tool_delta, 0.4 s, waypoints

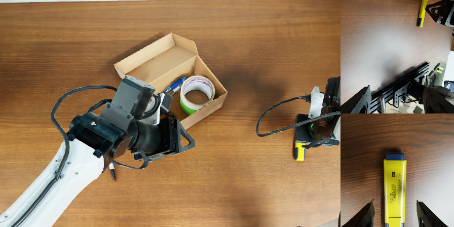R 365 874 278, 4 98 19, 99 0 -16, 41. L 33 713 199, 71 71 4, 71 -71 5, 48. Camera 916, 1 93 36, 100 -1 0

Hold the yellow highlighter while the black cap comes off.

R497498522500497500502 L500500500
